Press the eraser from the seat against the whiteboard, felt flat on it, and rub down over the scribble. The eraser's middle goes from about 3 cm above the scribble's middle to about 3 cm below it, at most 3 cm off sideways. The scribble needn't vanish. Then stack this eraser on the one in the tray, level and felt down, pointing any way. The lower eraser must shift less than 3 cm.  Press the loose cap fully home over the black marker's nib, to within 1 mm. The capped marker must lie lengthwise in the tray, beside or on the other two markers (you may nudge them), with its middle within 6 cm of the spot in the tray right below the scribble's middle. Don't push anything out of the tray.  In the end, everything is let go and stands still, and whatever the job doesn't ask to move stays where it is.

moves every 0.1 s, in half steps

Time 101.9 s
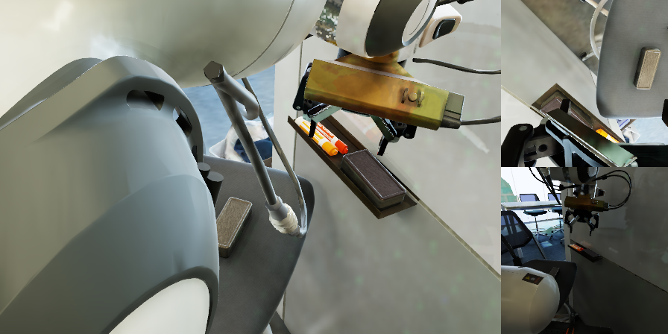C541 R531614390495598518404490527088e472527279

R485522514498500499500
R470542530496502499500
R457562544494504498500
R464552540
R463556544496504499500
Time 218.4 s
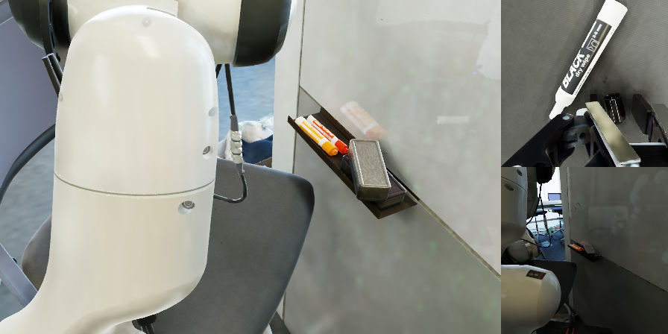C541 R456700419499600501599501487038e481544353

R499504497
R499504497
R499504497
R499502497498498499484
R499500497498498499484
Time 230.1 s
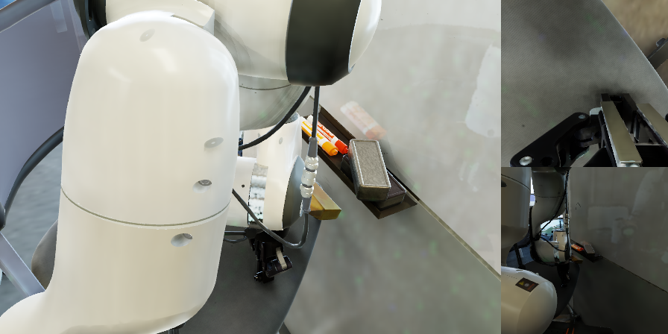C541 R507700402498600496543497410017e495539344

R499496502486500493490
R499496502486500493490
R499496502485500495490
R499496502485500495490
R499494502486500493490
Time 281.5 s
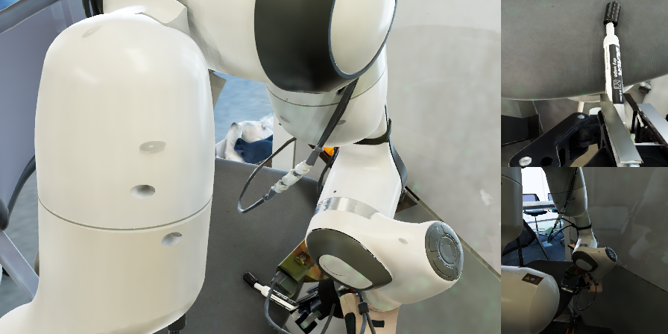C541 R520696382459585533564500577018e497537338

R494500506
R493500508
R494500506
R494500504
R497500503
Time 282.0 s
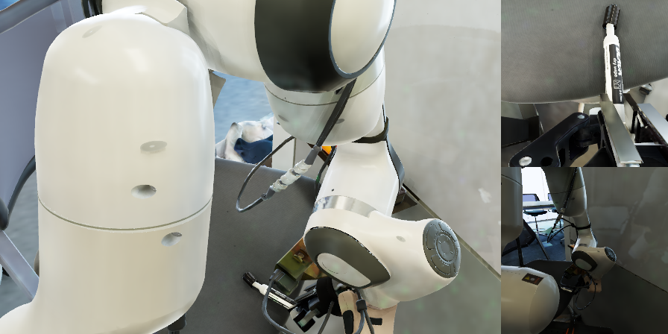C541 R520696383459585533564501577018e496537338

hold
hold
hold
hold
hold
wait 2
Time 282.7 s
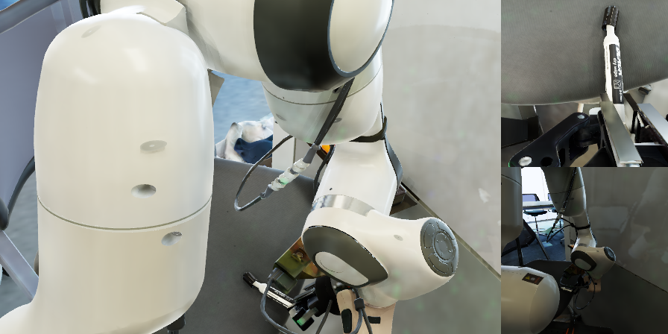C541 R519696384460585533564500577018e496537338

hold
hold
R499500497
R496500499
R496498501
R494498500
R494498500
R494498500
R494498498
R494498498
R496498499
R496498499
R496498499
R496498499
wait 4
R498502499504498506490
R498506499507500509490
R498510499512500513490
R500512500515500518490
R502516501517498519490
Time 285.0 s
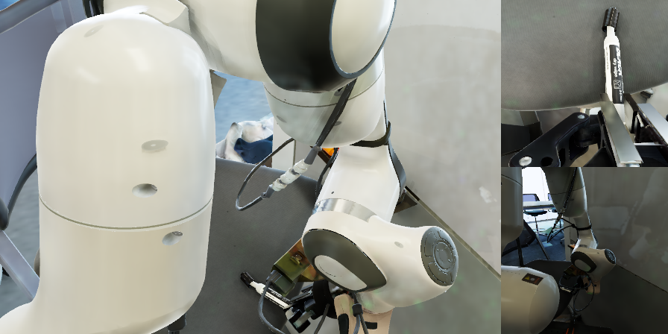C541 R518696383457583536566501575018e497537338

R506518502519496519490
R509522505519496517490
R510522508519496517490
R512524508519496517490
R511522510519496517490
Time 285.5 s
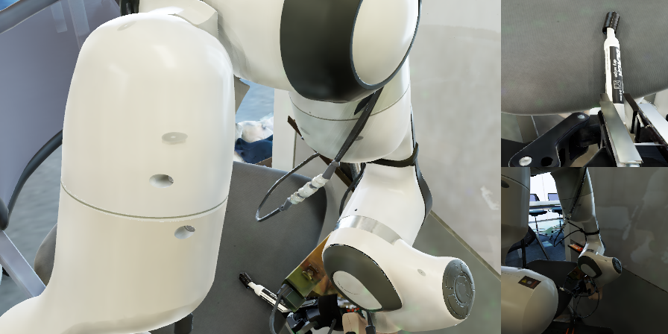C541 R517698382450576542565502576018e502541341

R511522510519498517490
R511522510519498517490
R509522510519498517490
R509522512519498517490
R509518512517498512490
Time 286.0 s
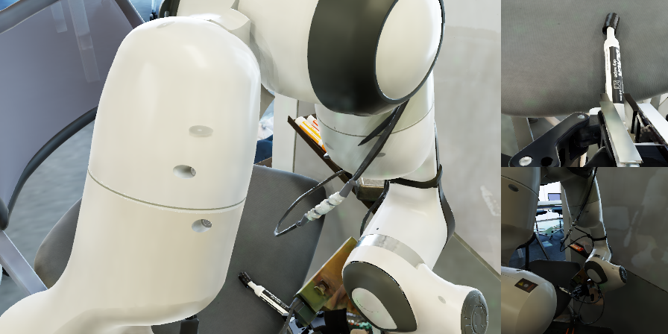C541 R517700382443568547565502576018e508545344

R509516512514498509490
R509514512511498506490
R509516512509498503490
R509516512508498503490
R509516512508498503490
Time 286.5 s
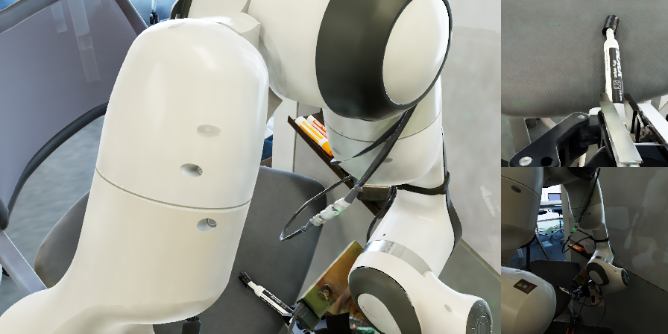C541 R517700382442566548565501576018e509546344

R509516512507498505490
R509514512505498504490
R509514512
R509514512
R509514510
R509516510
R507518509
R507522509
R506524508
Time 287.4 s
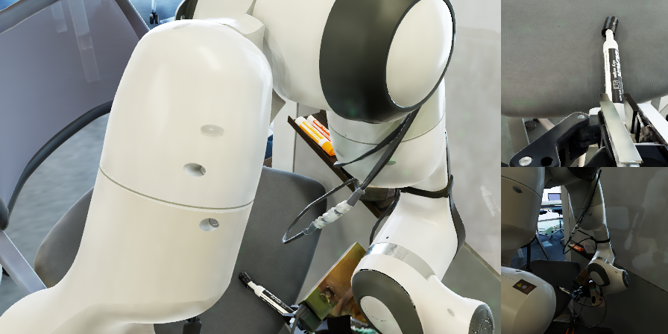C541 R517700383441565549565501576018e510547344

R506526506
R504530506
R504532506
R503536503
R503538503
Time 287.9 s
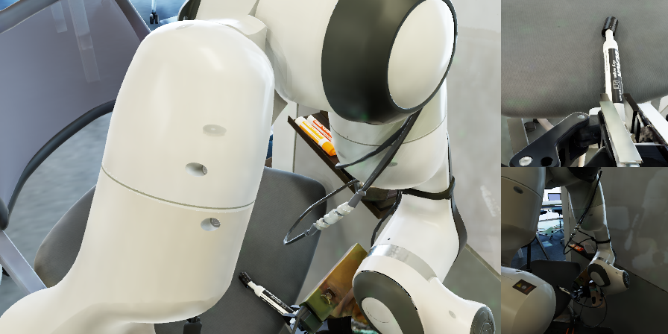C541 R517700383441564549565501576018e511547344

R503538503
R503538503
R503538503
R503538503
R503538503
R503538503
R503538503
R503538503
R503538503
R503538503
R503538503
R503538503
R501542503
R501548504
R501552504
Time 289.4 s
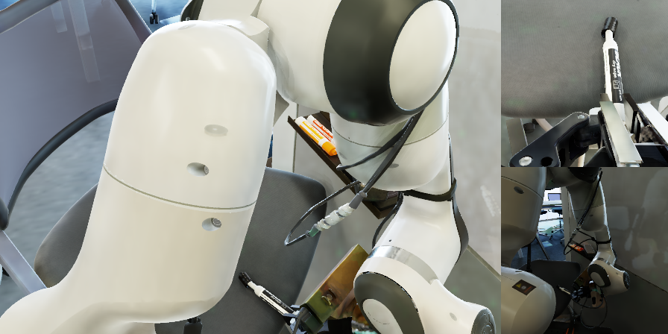C541 R517700383441563550565500576018e511548344

R500556506
R498560506
R497566508
R497570508
R497574508
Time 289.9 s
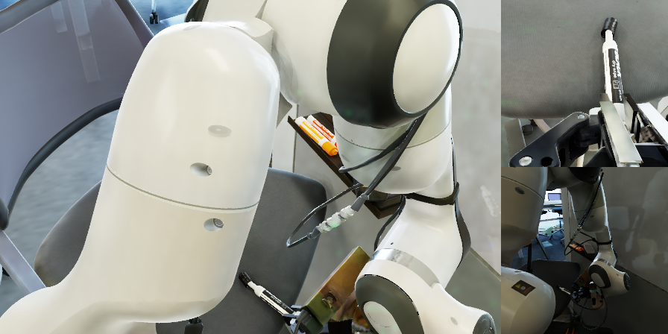C541 R517700383441562551565500576018e512548344

R497574508
R497574508
R497574508
R497574508494498498490
R497574508494498498490
R497574508495498496490
R495574507495498496490
R495574507494498498490
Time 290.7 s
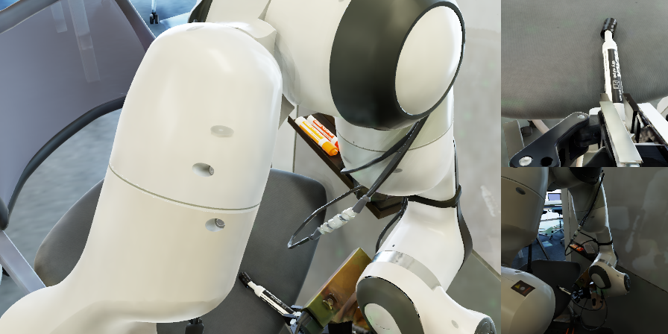C541 R517700383441562552565499576018e512548344

R495574507494498498490
R495574507494498498490
R495574507494498498490
R495574507492498497490
R496578505492498497490
R497582503492498497490
R496586501492498497490
R496590499492498497490
R496594494492496497490
R496598492492496497490
R497602490491496497490
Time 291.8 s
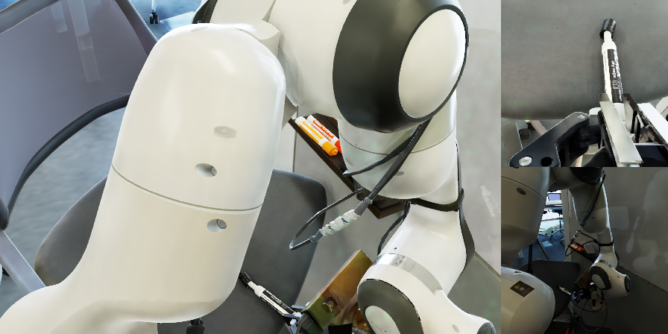C541 R517701383441560553566498575018e513549344

R496606488491496497490
R496606488489496494490
R496606488489496494490
R496606488487494493490
R496606488487494493490
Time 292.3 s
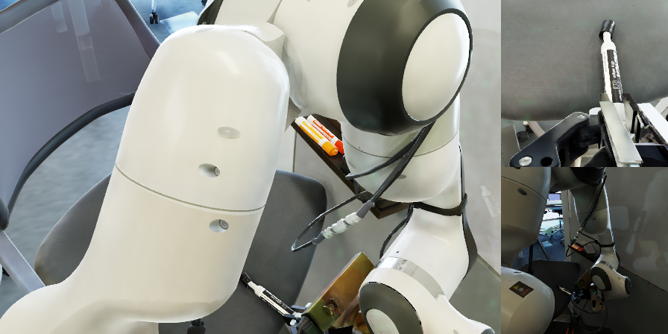C541 R517701383441559555566497575018e514549344

R496606488487494495490
R496606488487494495490
R496606488487494495490
R496606488487494493490
R496606488487494493490
R496606488487494493490
R496606488487494495490
R496606488485494495490
R499606491485494495490
R502608494485494495490
R505608498485494495490
R508608501485494495490
R511608504485494495490
R513610507485494495490
R516610510486494493490
R517610512485494495490
R521610514485496495490
R522612516485496495490
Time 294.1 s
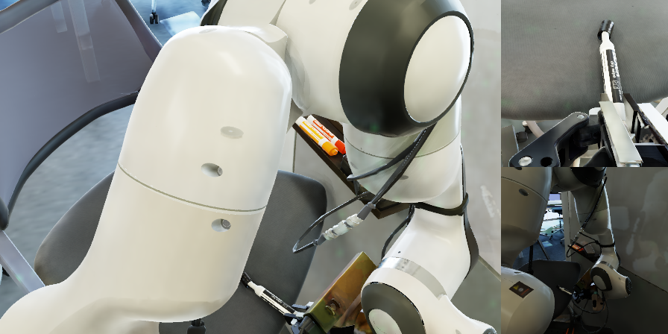C541 R518702384440559554566497575018e515551345

R522610516485496495490
R520596509487496495490
R519566500491498497490
R518544498493500495490
R514530496493500495490
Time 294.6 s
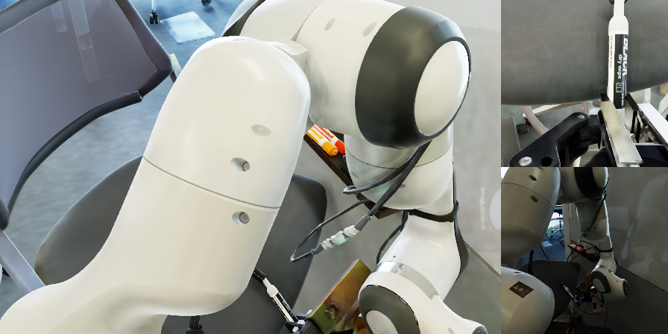C541 R519712386440562551564499577018e518558351

R512526496495500496490
R506524496
R501518498
R499514497
R498506499
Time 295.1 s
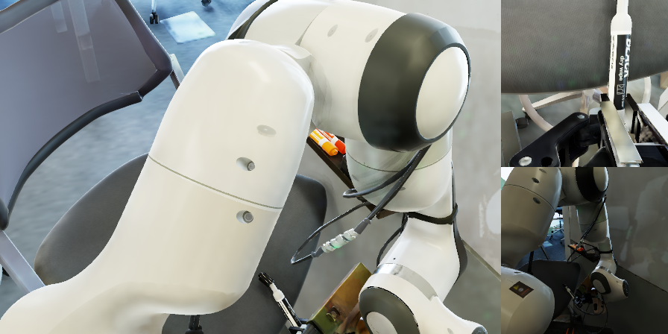C541 R521715385441564550564500577018e518560352

hold
R498496499
R498496499
R498494499
R499486497497500497490
R501478496494502492490
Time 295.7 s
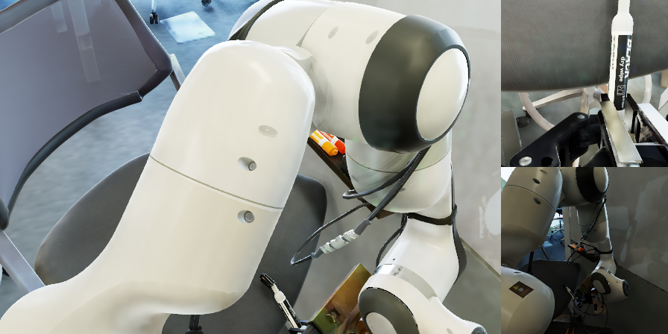C541 R521716385441565549564500577018e518560352

R502470494490502488490
R499458496486502485490
R496448499484502479490
R496442501481504476490
R493438502481504476490
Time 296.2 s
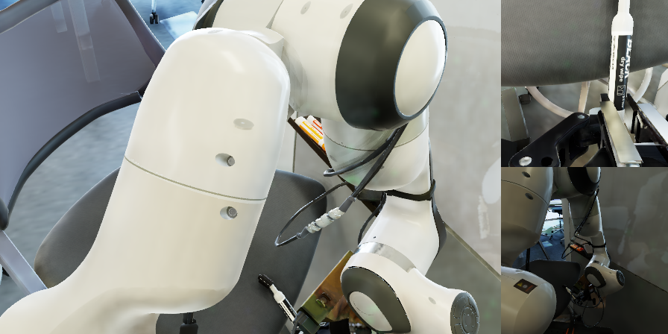C541 R522714385450576541563501577018e511554352

R489436500481504476490
R487438500482504474490
R487440500480504474490
R484440503480504474490
R481440506480504474490
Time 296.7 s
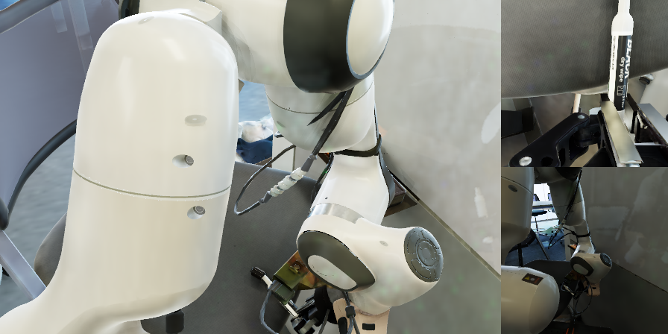C541 R522708386465589529564500577018e498545349

R476442506478500473490
R476444508478498473490
R474446518478492473490
R474448527480486474490
R475454536483478475490
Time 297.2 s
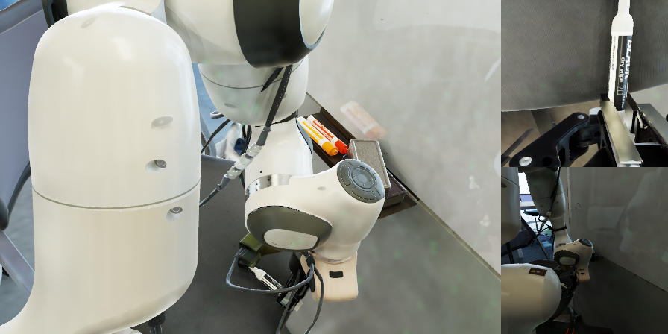C541 R518702391482598513560500580018e487540347

R478460539485472478490
R486468540489464483490
R493474542493458489490
R500478547498454495490
R506482549497452497490
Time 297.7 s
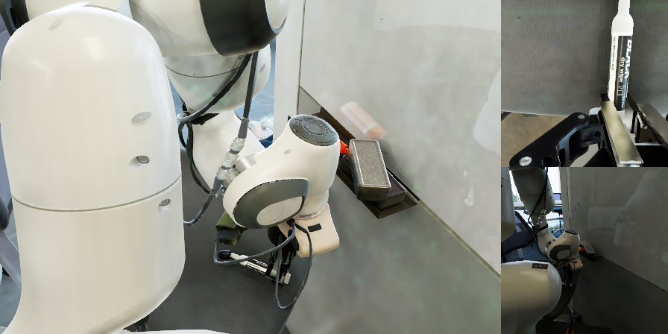C541 R514698402492600505538498593018e480539347

R506488549496450499490
R504494548496446501490
R502498547493444502490
R500500547493442502490
R494500547493442502490
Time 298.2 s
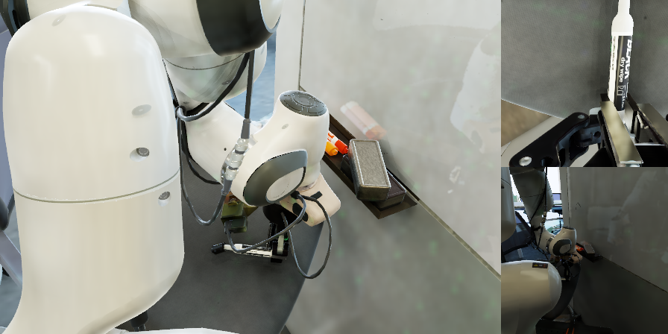C541 R512697413493600503506498600018e479541350

R490500547493440502490
R483500547493440502490
R481500546493438502490
R479500546492438504490
R480500544492438504490
